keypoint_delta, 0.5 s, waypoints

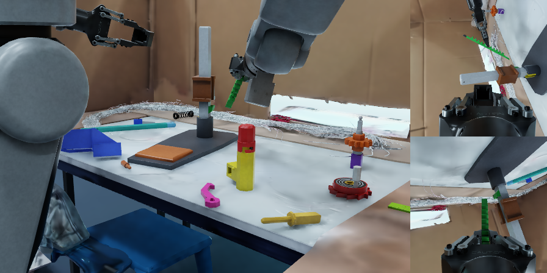R 83 101 970, -13 28 95, -96 -28 -5, 14. L -147 12 1025, 93 26 28, -27 96 2, 34. Camera 272, 0 24 97, 100 -1 0

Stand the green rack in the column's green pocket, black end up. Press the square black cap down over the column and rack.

R549456581368537436404558411 L547492513515326502482399478
